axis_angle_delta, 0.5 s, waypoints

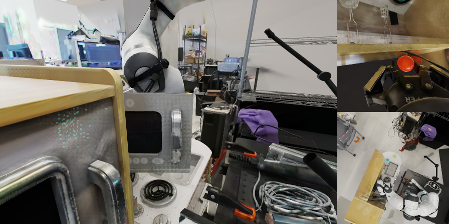R 743 205 335, 76 50 -42, -48 86 15, 58. Camera 283 470 537, 46 -84 -30, -88 -48 0

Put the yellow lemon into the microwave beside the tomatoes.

position: -13.3 -10.1 2.5; rotation: -0.72 0.49 0.49 2.2; gripper: 6.6
